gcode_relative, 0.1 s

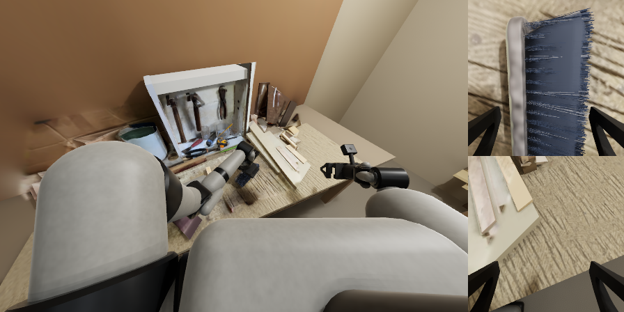R 448 -395 155, 70 1 -71, 0 -100 -1, 89. L 529 -11 26, 20 -19 -96, -64 -77 2, 85. Base. Camera 63 63 646, 70 0 -72, 0 -100 -1

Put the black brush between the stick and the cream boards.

T1 G91 G1 X0.0 Y0.0 Z0.0 A0.0 B0.0 C0.0 S90.0
T2 G91 G1 X0.6 Y0.3 Z0.1 A0.1 B-0.2 C0.0 S90.0
